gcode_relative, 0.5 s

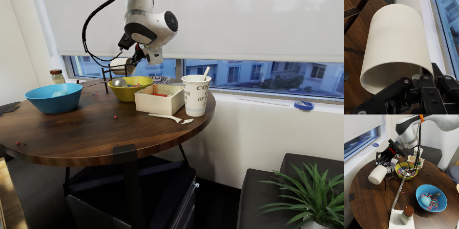R 677 299 114, 8 88 -47, 74 26 62, 7. Camera 161 -481 246, 64 64 -42, 70 -71 -2

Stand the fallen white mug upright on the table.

G91 G1 X-6.1 Y23.8 Z38.3 A-11.8 B-7.8 C5.0 S0.1
